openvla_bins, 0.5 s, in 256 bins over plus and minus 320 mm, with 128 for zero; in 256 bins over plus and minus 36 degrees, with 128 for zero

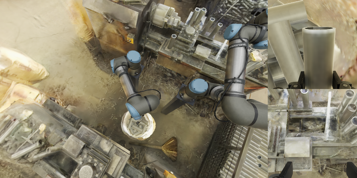R 720 -374 855, 23 -8 97, 88 45 -17, 88. L 89 355 1446, 19 30 94, 54 -82 16, 45. Camera 2007, 0 -34 -94

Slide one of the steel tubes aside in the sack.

128 128 128 128 128 128 255 131 129 134 128 127 125 14
